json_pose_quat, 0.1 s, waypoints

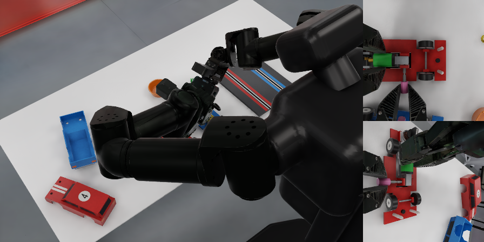R 447 42 28, -18 75 -63, 96 26 4, 13. L 391 86 34, 21 5 -98, 26 -97 1, 24. Camera -280 566 1170, 51 -36 -78, -59 -81 -1
{"right": {"position": [0.447, 0.042, 0.028], "rotation": [0.329, -0.541, -0.724, -0.275], "gripper": 0.013}, "left": {"position": [0.391, 0.086, 0.034], "rotation": [0.011, -0.986, -0.131, -0.107], "gripper": 0.024}}

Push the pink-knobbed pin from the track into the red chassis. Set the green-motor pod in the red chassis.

{"right": {"position": [0.444, 0.048, 0.028], "rotation": [0.329, -0.540, -0.725, -0.274], "gripper": 0.000}, "left": {"position": [0.391, 0.085, 0.034], "rotation": [0.012, -0.985, -0.131, -0.109], "gripper": 0.012}}
